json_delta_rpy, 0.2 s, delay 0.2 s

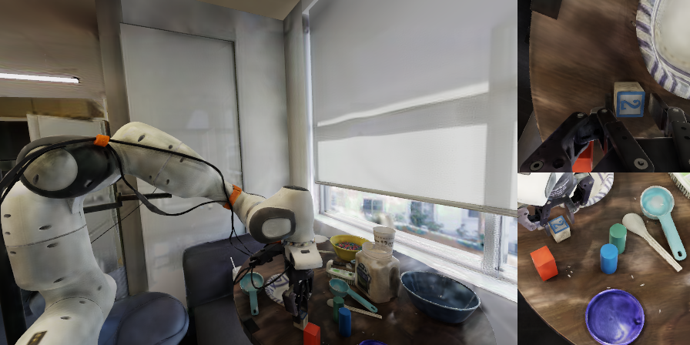R 499 -96 36, 0 0 -100, 90 44 0, 44. Camera 183 -532 471, 44 90 -9, 90 -44 -5

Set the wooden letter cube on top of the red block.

{"arm": {"position": {"x": -0.2, "y": -0.4, "z": -3.6}}}
